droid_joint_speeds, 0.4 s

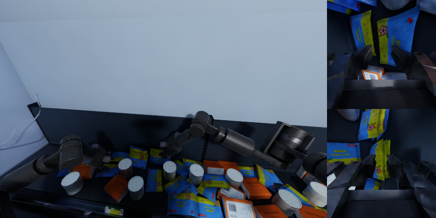R joints -16 86 22 -73 55 70 -25, 606 5 117, 43 41 -80, 90 -12 43, 25. L joints -124 -64 143 -117 -25 98 38, 576 330 45, 42 -5 -91, -90 12 -42, 43. Torso joints 284. Base. Camera 107 -1 653, 90 -1 -44, 0 -100 1

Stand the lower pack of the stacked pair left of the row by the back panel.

[0.00, 0.00, 0.00, 0.00, 0.00, 0.00, 0.00, 0.66, -0.15, -0.18, -0.02, 0.25, -0.04, 0.09, -0.13, 0.44, 0.000, 0.000, 0.000, 0.003]
